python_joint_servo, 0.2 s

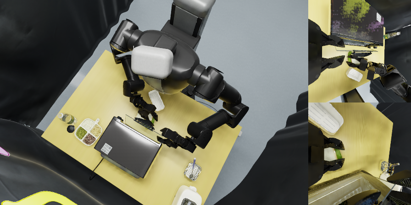R joints 11 -25 47 -115 32 30 41, 206 71 29, 15 65 -75, 99 -6 14, 36. L joints 19 39 0 -137 -16 34 -81, 271 148 192, 2 -64 -77, -100 -4 0, 32. Camera 400 187 1455, -22 -13 -97, -53 85 0
right.servo_j([0.198, -0.430, 0.822, -2.005, 0.563, 0.528, 0.718])
right.gripper.move(0.036)
left.servo_j([0.339, 0.673, -0.003, -2.394, -0.285, 0.591, -1.418])
left.gripper.move(0.032)

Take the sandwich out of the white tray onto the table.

right.servo_j([0.249, -0.429, 0.779, -2.028, 0.553, 0.560, 0.663])
right.gripper.move(0.037)
